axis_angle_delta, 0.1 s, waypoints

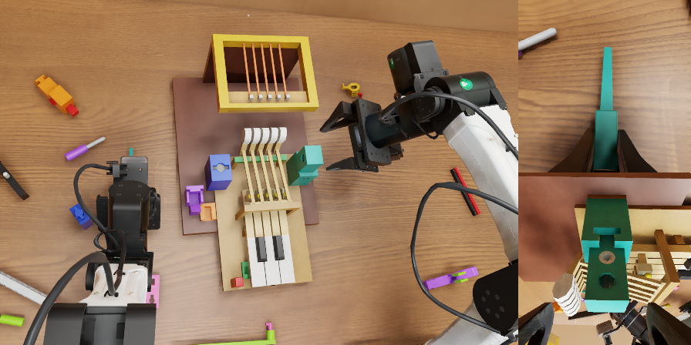R 383 -95 172, 0 50 -87, -100 -5 -2, 67. L 353 237 15, 70 2 -71, 2 -100 -1, 15. Camera 140 206 860, 27 -23 -93, -6 -97 23

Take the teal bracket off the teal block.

right position: -0.6 1.1 -2.5; rotation: -0.19 0.96 -0.20 1.4; gripper: 6.8
left rotation: 0.00 0.98 0.21 0.3; gripper: 0.0
